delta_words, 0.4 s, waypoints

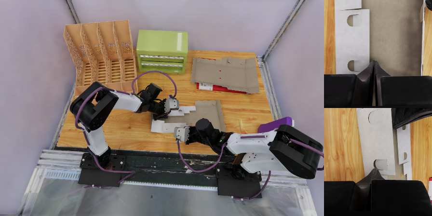R 115 855 371, -66 58 48, 8 -58 81, 0. L 28 875 454, 73 68 5, 4 3 -100, 0. Camera 895, 0 87 50, 100 0 0

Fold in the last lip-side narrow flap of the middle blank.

R left 11 down 11 away 21 tipnear 21 ccw 9 tipleft 8 open 1 L left 7 down 8 near 7 tipnear 2 tipleft 2
